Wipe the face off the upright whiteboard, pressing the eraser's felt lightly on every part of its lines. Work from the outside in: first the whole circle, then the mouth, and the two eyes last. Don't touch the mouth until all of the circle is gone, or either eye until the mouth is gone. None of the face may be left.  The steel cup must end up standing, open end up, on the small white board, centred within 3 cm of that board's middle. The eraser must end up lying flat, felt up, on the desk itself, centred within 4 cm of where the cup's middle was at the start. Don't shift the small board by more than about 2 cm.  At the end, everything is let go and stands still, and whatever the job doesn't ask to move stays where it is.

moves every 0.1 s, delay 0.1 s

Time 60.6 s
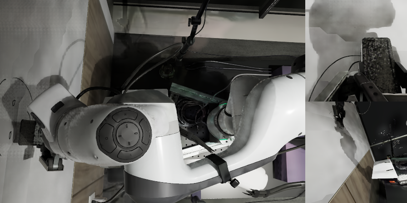C583 R439667256441581502497499400050e590654272

R502558554
R494547544
R490531530
R488520520
R491509511
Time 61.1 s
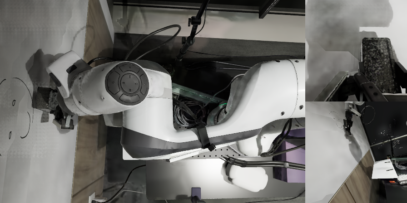C583 R437687275441581502496499400050e594655274

R495503506
R498500503
R500498503
R500498503
R500498503
R500498503
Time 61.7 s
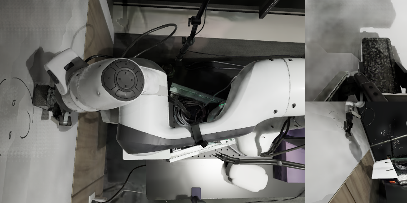C583 R435689276441580502496499400050e593654275

R500498502
hold
hold
hold
hold
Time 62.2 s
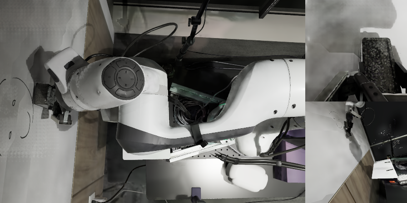C583 R435689277440580502496500400050e593654274

hold
hold
R498500500
R495500500
R492500500
R489499501
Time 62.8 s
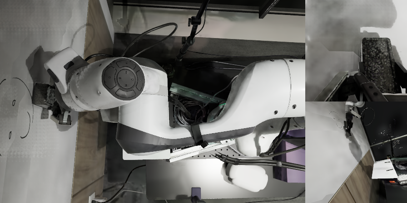C583 R435688277440580502496500400050e593654274

R490496502
R492494503
R494489504
R497485505
R498479507
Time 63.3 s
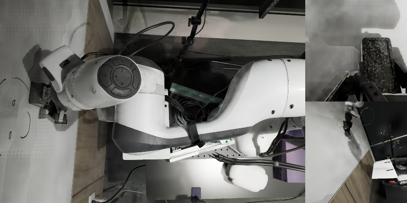C583 R433686277440580502496500400050e591654274

R498476508
R498474509
R498473510
R498473510
R498473509500500497490
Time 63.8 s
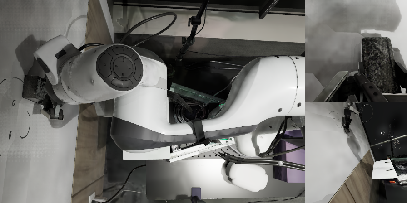C583 R434676279439579502496500400050e590654274

R498473507500500497490
R498473505500500497490
R497473504500500497490
R497473503
R497472503
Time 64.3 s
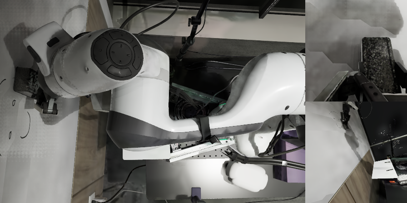C583 R434664281439579503496500400050e588653274

R497472502
R497472502
R497472502
R496472501
R496472501
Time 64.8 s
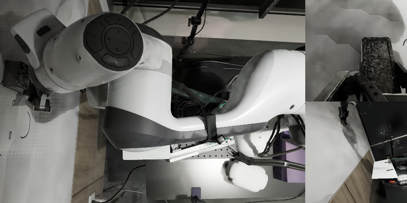C583 R435653281439579503496500400050e584653274

R496472501
R496472501
R495472501
R494471501
R493472499
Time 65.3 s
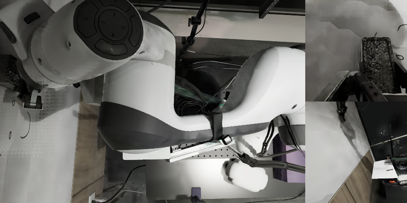C583 R435641281439579502496500400050e578653274

R493473496
R493478490
R493482484
R493488479
R493493477
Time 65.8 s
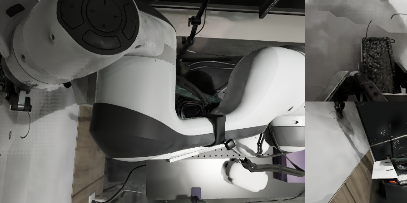C583 R435632278439579502498500400050e570653273

R494497476499502498490
R494499476500503498490
R494501476500503499490
R493502477501504499490
R494503478502504499490
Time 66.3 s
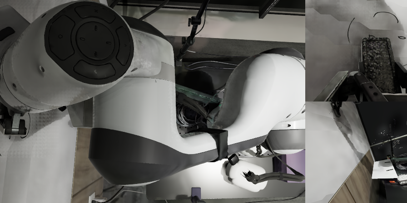C583 R434630268440580499500498400050e566653272

R494503479502505499490
R493503478502505499490
R494502479502505499490
R493503479502504499490
R494503479501504499490
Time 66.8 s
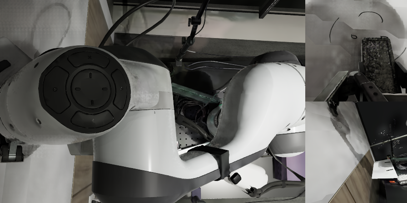C583 R434630258440580499500499400050e565653270

R494504479501505499490
R493504479502505499490
R494504479502505499490
R494504479502505499490
R500504481502504499490
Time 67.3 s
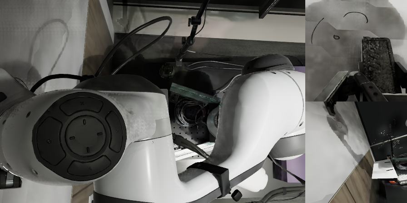C583 R434630249440580499500498400050e563654268

R506504483502504500490
R512499484502505500490
R516495484502505500490
R522489480502505499490
R527483476502505499490
